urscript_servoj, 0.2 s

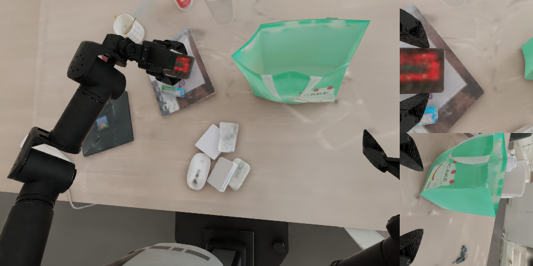R joints 3 -8 -47 -130 32 48 94, 381 -441 216, 76 32 -57, 39 -92 1, 92. L joints -57 20 -56 -59 -21 7 -72, 584 76 68, 8 -36 -93, -93 30 -20, 75. Camera 297 -200 851, 8 26 -96, 2 -96 -26
servoj([0.0483, -0.1359, -0.8125, -2.2761, 0.5506, 0.8439, 1.6342]) # right
rq_move(0) # right
servoj([-0.9956, 0.3535, -0.9735, -1.0249, -0.3710, 0.1274, -1.2538]) # left
rq_move(49) # left

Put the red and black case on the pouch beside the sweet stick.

servoj([-0.9895, 0.3436, -0.9499, -0.9916, -0.3763, 0.1467, -1.2347]) # left
rq_move(162) # left
